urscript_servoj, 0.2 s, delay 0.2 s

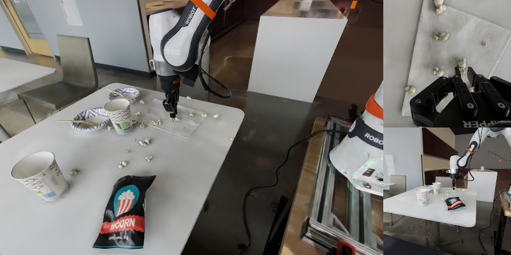R joints -3 33 9 -116 -11 148 -9, 591 68 38, -1 -1 -100, -38 92 -1, 21. Camera 173 530 447, 46 -64 -62, -82 -57 -3
servoj([-0.0541, 0.5725, 0.1645, -2.0313, -0.1943, 2.5871, -0.1617])
rq_move(193)

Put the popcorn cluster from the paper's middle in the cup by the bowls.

servoj([-0.0566, 0.5781, 0.1684, -2.0257, -0.1878, 2.5884, -0.1686])
rq_move(195)
